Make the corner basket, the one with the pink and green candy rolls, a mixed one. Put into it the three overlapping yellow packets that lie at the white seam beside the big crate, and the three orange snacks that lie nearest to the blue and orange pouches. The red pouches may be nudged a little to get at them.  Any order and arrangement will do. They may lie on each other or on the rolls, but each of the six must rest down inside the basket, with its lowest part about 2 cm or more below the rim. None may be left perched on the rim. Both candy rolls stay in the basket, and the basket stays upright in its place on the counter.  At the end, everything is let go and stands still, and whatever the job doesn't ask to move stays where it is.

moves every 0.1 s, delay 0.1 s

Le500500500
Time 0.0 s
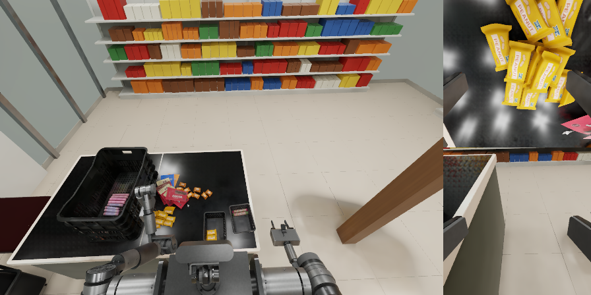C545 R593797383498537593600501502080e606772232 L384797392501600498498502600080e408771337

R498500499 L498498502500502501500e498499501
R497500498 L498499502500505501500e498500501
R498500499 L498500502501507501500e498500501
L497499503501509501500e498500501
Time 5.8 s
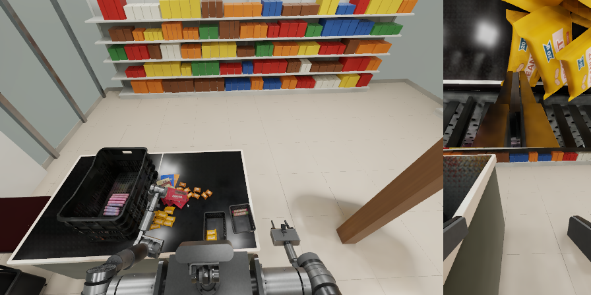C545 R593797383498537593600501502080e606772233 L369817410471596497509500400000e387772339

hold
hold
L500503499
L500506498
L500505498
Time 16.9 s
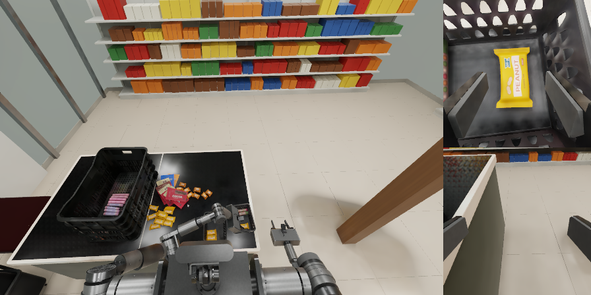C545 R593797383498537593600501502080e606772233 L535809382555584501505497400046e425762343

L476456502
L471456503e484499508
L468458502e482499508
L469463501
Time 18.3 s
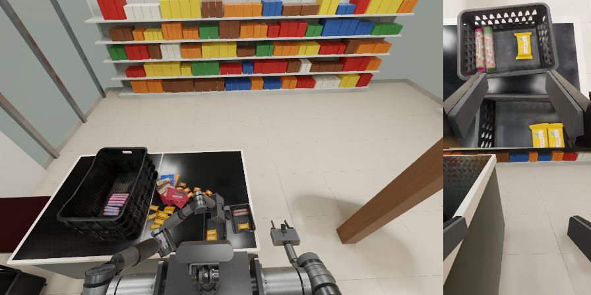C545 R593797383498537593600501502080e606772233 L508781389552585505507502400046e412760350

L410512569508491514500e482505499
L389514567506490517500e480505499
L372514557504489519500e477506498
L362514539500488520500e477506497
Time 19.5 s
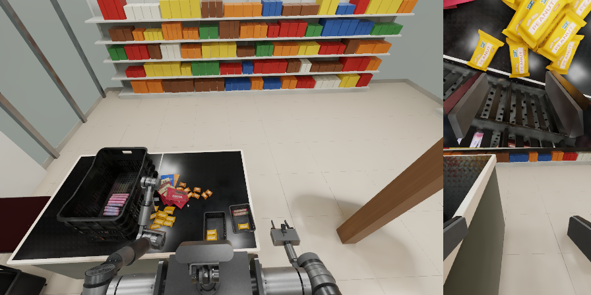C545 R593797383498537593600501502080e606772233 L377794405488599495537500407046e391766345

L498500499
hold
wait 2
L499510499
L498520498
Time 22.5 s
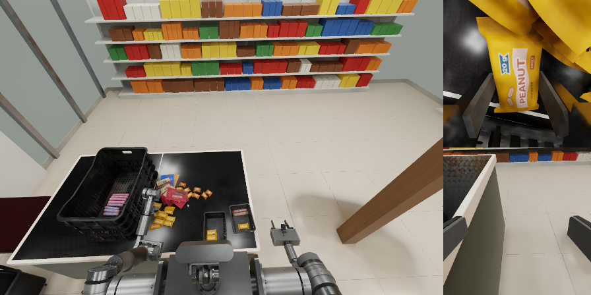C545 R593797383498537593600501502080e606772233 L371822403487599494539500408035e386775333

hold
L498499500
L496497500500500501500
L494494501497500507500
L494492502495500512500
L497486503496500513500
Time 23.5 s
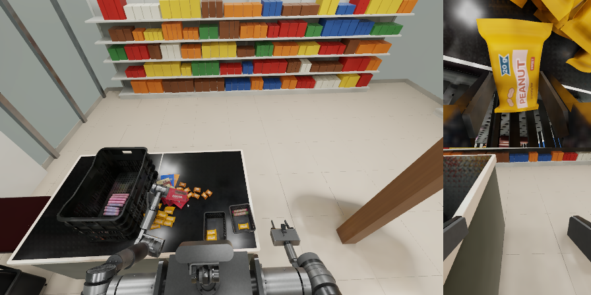C545 R593797383498537593600501502080e606772233 L370812401467593484540498408035e389770341

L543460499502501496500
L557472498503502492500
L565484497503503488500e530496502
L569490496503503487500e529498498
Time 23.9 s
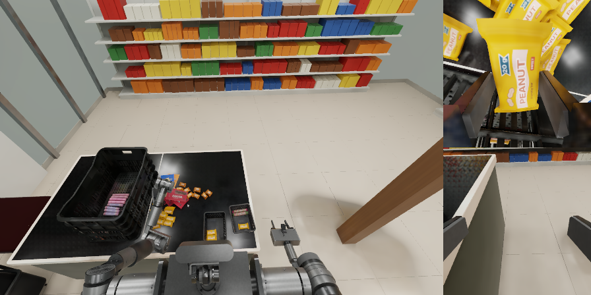C545 R593797383498537593600501502080e606772233 L389797402475596488538499408035e399766345

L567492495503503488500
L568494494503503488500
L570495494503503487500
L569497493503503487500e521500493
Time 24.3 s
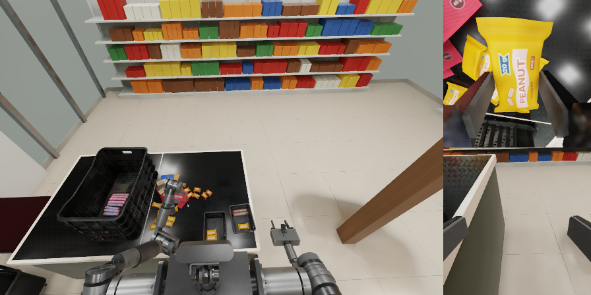C545 R593797383498537593600501502080e606772233 L417794400491599494534497406035e412766343

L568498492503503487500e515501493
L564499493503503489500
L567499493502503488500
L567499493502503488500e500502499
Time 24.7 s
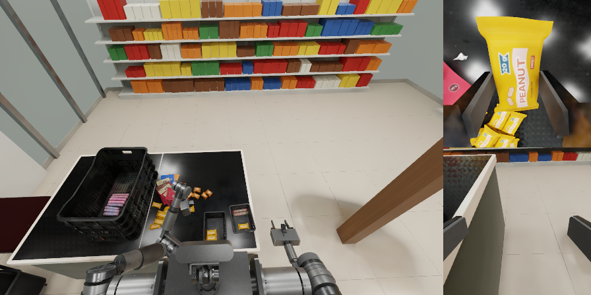C545 R593797383498537593600501502080e606772233 L446793399511599499530496405035e420766340

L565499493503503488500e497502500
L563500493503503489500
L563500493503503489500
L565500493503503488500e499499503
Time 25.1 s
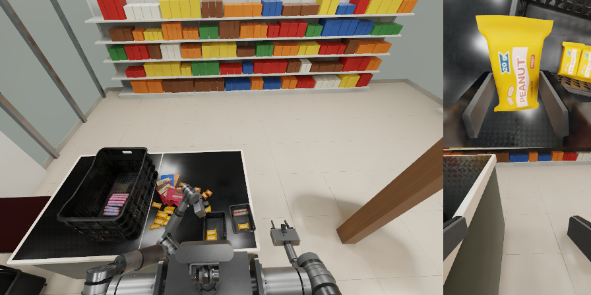C545 R593797383498537593600501502080e606772233 L475793398529596504526496404035e421766339

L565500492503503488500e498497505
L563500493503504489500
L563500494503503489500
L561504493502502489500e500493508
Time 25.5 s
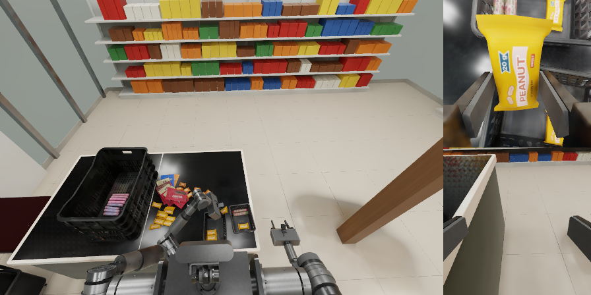C545 R593797383498537593600501502080e606772233 L504792396546588507521496402035e422765340

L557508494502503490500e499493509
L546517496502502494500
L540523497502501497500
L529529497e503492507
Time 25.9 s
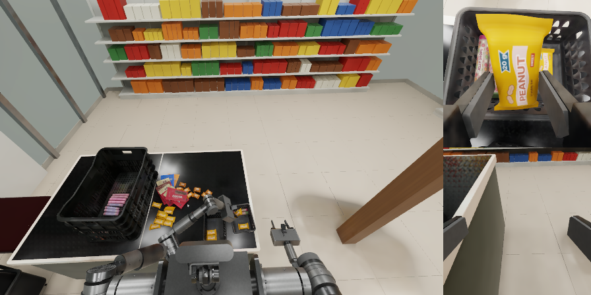C545 R593797383498537593600501502080e606772233 L528797394558581508518497402035e424763342

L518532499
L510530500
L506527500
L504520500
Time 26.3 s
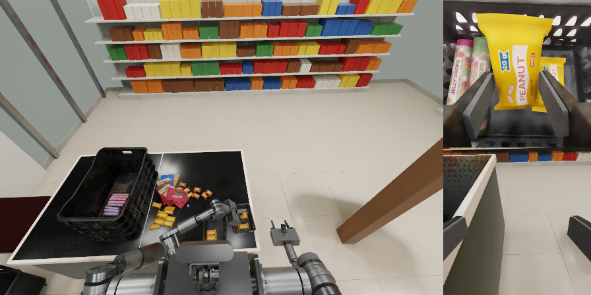C545 R593797383498537593600501502080e606772233 L535810394558581508518497402035e425761344

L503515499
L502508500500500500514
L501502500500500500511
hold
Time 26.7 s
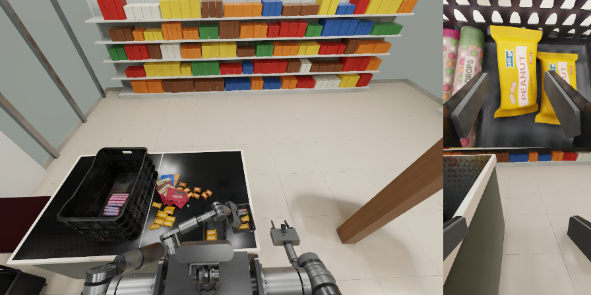C545 R593797383498537593600501502080e606772233 L537815394558581508518497402046e425761344

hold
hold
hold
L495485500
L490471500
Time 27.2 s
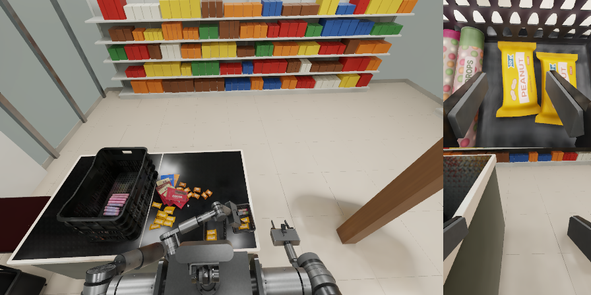C545 R593797383498537593600501502080e606772233 L536814394558581508517497402046e425760345

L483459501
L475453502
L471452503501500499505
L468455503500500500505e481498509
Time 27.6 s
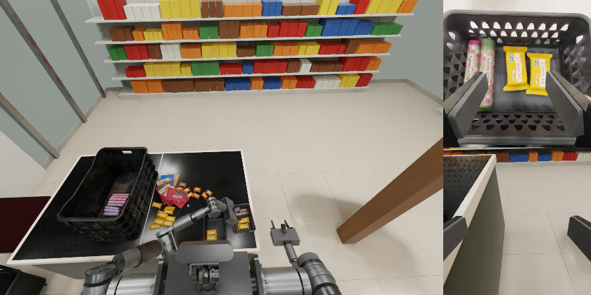C545 R593797383498537593600501502080e606772233 L528797393558581507517497401048e419759348

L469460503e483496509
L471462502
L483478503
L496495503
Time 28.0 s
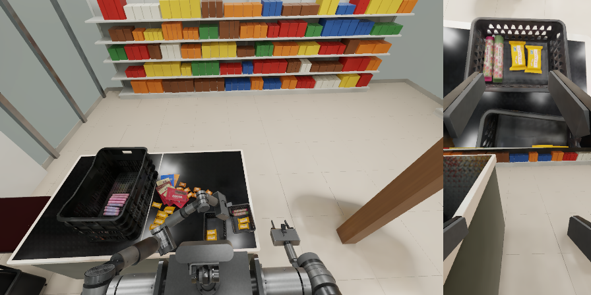C545 R593797383498537593600501502080e606772233 L516781393557582507517497401051e412758352

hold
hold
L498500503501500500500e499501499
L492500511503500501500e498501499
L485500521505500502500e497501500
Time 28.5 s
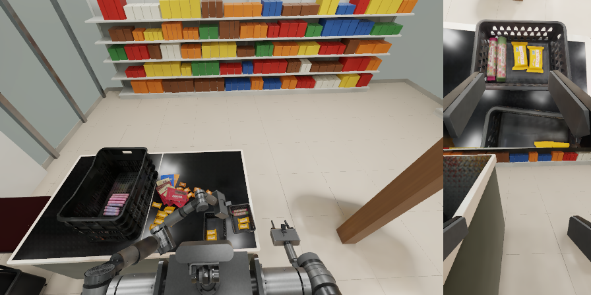C545 R593797383498537593600501502080e606772233 L515780394557581508516498401051e411757352

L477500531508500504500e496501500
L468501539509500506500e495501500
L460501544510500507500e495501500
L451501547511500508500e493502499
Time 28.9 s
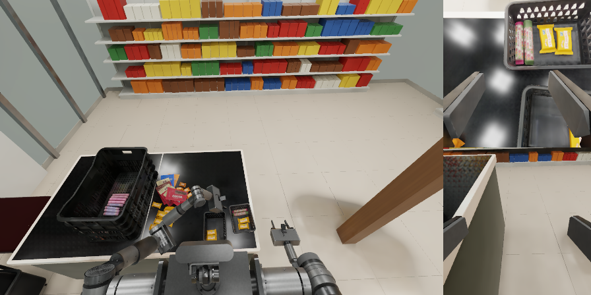C545 R593797383498537593600501502080e606772233 L503781407551584518515512402051e410758352

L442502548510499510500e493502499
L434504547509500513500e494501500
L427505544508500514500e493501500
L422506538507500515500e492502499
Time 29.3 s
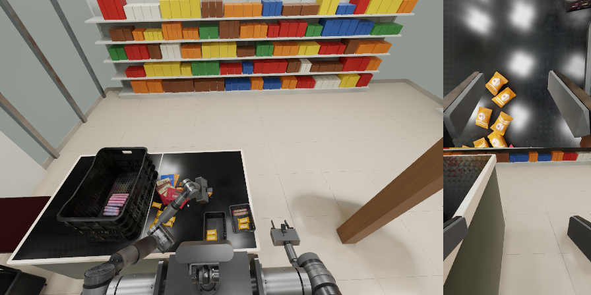C545 R593797383498537593600501502080e606772233 L476782427536588530510529405051e407758352

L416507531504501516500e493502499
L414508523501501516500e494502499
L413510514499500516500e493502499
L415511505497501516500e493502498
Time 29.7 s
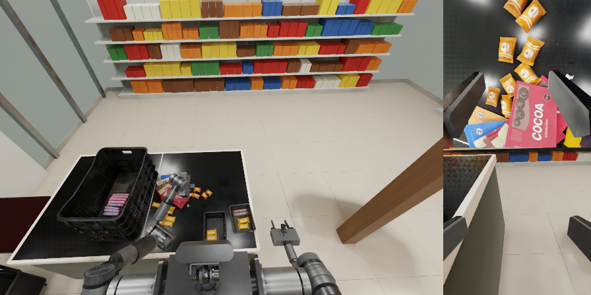C545 R593797383498537593600501502080e606772233 L439786438513593534499534406051e404759351

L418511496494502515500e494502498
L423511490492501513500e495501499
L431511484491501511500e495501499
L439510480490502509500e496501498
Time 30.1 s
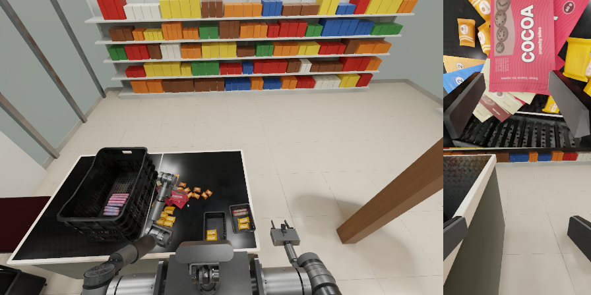C545 R593797383498537593600501502080e606772233 L404791434493597524489523403051e402760350

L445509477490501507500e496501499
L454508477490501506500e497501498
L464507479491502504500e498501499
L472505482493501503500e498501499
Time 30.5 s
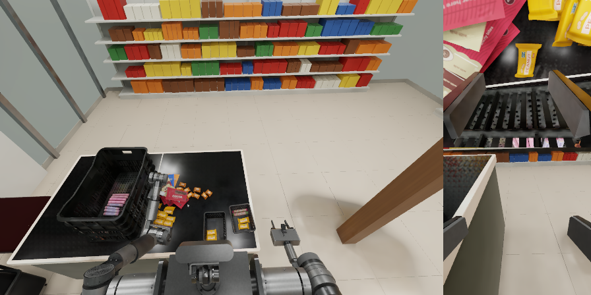C545 R593797383498537593600501502080e606772233 L382794424483598509484507402051e401761350

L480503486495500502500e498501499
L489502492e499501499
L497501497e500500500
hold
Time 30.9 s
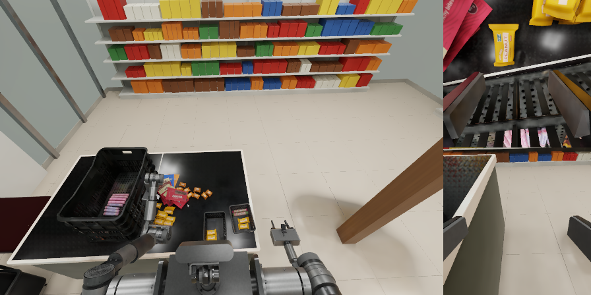C545 R593797383498537593600501502080e606772233 L375796419481598503483500401051e400761349

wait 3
L499509503499501499500
L499519506499502498500
L499524507499502497500
L499527506499502497500e484505497
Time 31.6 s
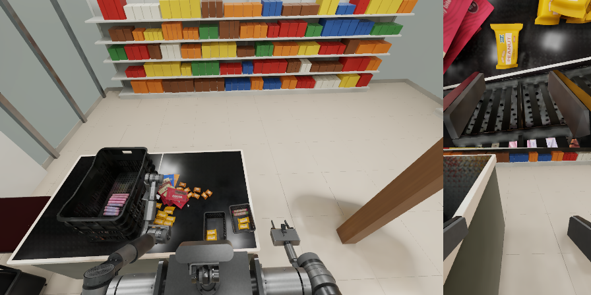C545 R593797383498537593600501502080e606772233 L375800421483599503482500402051e399761349

L498525505499502497500e482505497
L496524505499502498500
L497521505499501498500
L499520504499501497500
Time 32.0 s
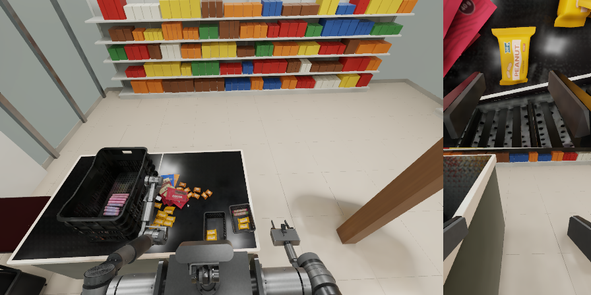C545 R593797383498537593600501502080e606772233 L375811424488599503479500402051e394763348

L498518502
L498516501e489504497
L498514500e489504497
L496512499
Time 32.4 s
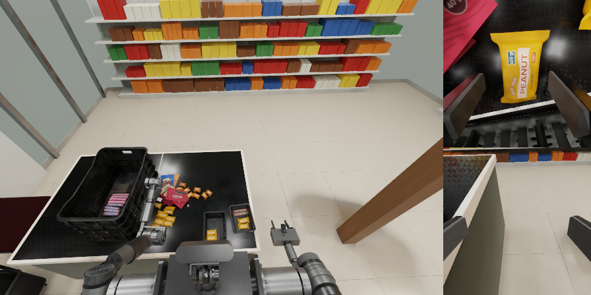C545 R593797383498537593600501502080e606772233 L375818425491600503478501402051e391763347

L498510499
L499508499
L500505499500500501495
L500502500500500501495
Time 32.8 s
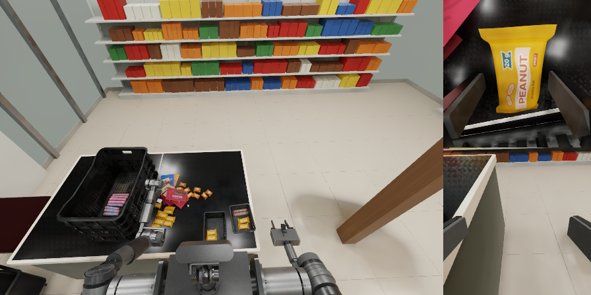C545 R593797383498537593600501502080e606772233 L374822425490599503478500402050e390764346

L500501500500500500494e494500500
L500501500500500500494e493500500
L498500500500500500494
L499500499500500500494
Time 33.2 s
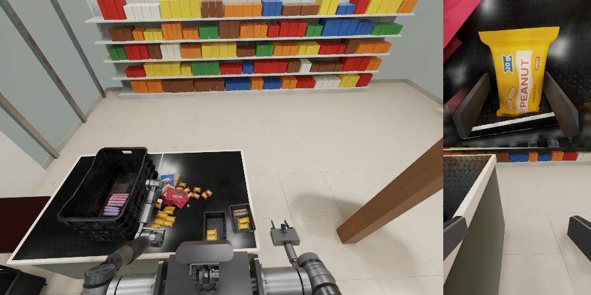C545 R593797383498537593600501502080e606772233 L374822425490599503478500403042e389765346

L500500500500500500494
L501501500500500500494
L500500500500500500494
L500500500500500500494
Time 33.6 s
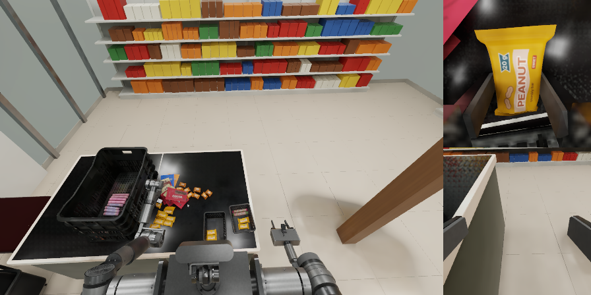C545 R593797383498537593600501502080e606772233 L374822425490599503478500402034e389765346

L500500500500500500495
L500500500500500500495
L500500500500500500507
hold
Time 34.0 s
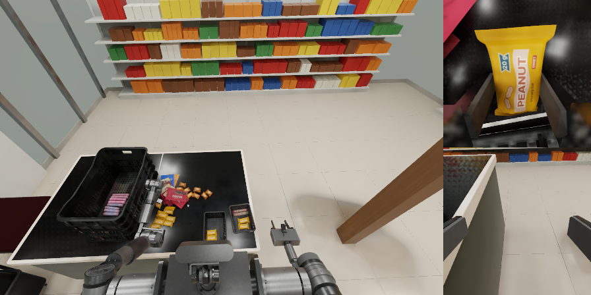C545 R593797383498537593600501502080e606772233 L374822425490599503478500403034e388765346

hold
hold
L500496499
L500492498
L500484495
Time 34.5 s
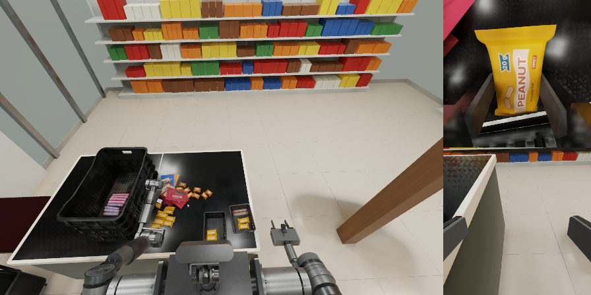C545 R593797383498537593600501502080e606772233 L374821424490599502478500402034e388765346

L500478490
L503472487
L506468484
L518468489
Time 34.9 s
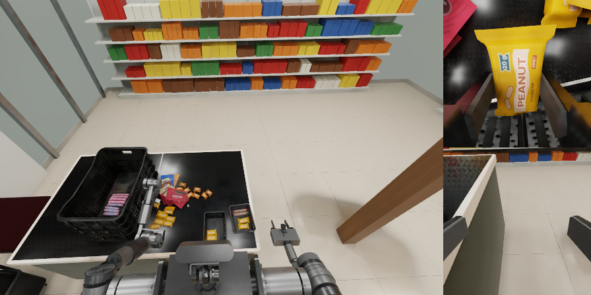C545 R593797383498537593600501502080e606772233 L374811419490599502478499402034e389765346

L528469493e509495505
L545474491500499496500e517496504
L555478488500498493500
L564485486499498491500
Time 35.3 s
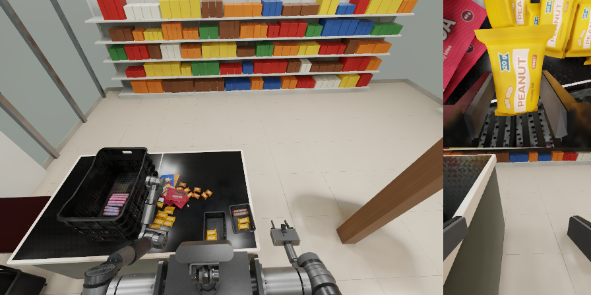C545 R593797383498537593600501502080e606772233 L388800414493600501480499402034e396765346

L568491485499498490500
L570493484499497490500e529501493
L571494483499497490500e525502492
L566496483499498491500
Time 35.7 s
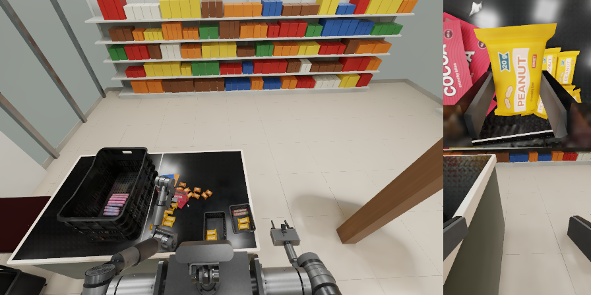C545 R593797383498537593600501502080e606772233 L416795409507600500486501401034e410764345

L567497482498498491500
L569498482498498490500
L568499481499497490500e502507492
L565500481499497491500e497508494
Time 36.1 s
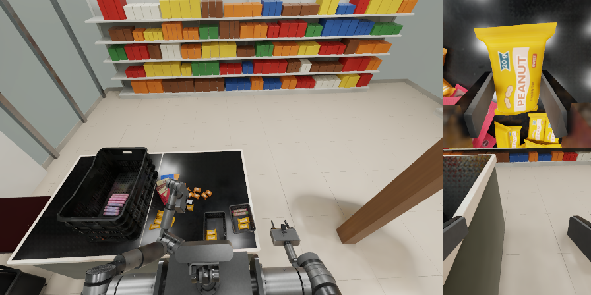C545 R593797383498537593600501502080e606772233 L446793403521598499492501400034e421765341

L563501482499498492500
L563501482499498492500
L565500481498498491500e499503498
L563500481498498491500e498501501
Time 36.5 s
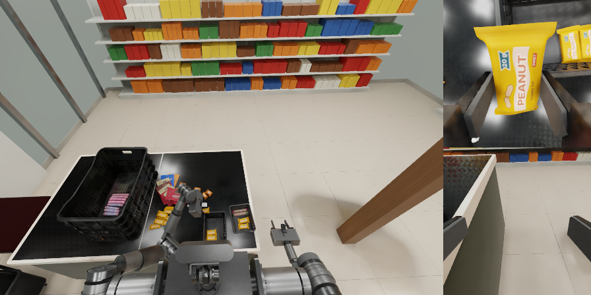C545 R593797383498537593600501502080e606772233 L474792397535594500497501400034e422767338

L561500482499497492500
L563500481499497492500
L565500481499497491500e501496505
L561503483499498491500e499495507
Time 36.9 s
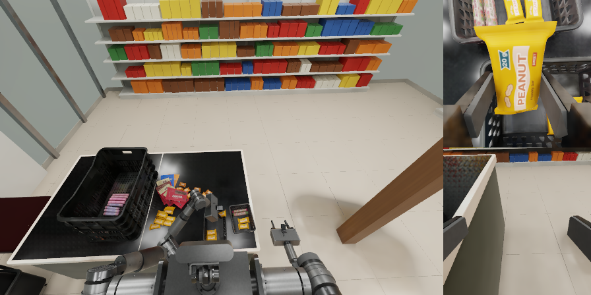C545 R593797383498537593600501502080e606772233 L503792390548588501503499400034e423767338

L557507483499498493500
L549514487499498495500
L544520488499499496500e503493508
L532526492e501493507
